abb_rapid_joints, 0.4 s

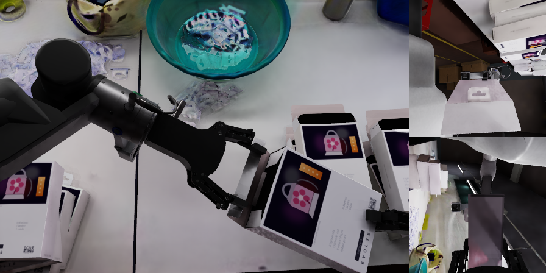R joints -54 64 17 -117 -79 -48 -65, 208 -144 274, 15 95 28, -13 -27 96, 48. L joints -117 59 124 -110 97 8 66, 258 30 348, -40 -87 -29, 91 -42 1, 70. Camera 124 95 803, 38 -3 -92, -5 -100 1
T_ROB_R: MoveAbsJ [-54.0,63.8,17.4,-117.1,-78.6,-48.3,-65.4], vmax, fine, tool0;
T_ROB_R: g_MoveTo 47.8;
T_ROB_L: MoveAbsJ [-117.4,58.6,123.5,-109.6,96.5,7.5,65.7], vmax, fine, tool0;
T_ROB_L: g_MoveTo 69.9;

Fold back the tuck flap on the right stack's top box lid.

T_ROB_R: MoveAbsJ [-54.0,63.8,17.4,-117.1,-78.6,-48.2,-65.4], vmax, fine, tool0;
T_ROB_R: g_MoveTo 5.5;
T_ROB_L: MoveAbsJ [-117.9,57.9,123.1,-109.6,95.8,6.7,65.8], vmax, fine, tool0;
T_ROB_L: g_MoveTo 62.0;
